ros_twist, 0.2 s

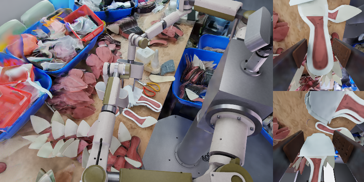R 493 -42 169, -5 39 -92, -98 -21 -4, 58. L 465 154 248, -2 -1 -100, -100 -1 2, 52. Camera 175 547 1073, 24 -53 -81, -91 -41 0

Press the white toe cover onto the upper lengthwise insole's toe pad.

right_twist: {linear: {x: -0.006, y: -0.043, z: 0.053}, angular: {x: 0.00, y: 0.00, z: 0.04}}
right_gripper: {position: 0.032}
left_twist: {linear: {x: 0.000, y: 0.000, z: 0.000}, angular: {x: 0.00, y: 0.00, z: 0.00}}
left_gripper: {position: 0.026}
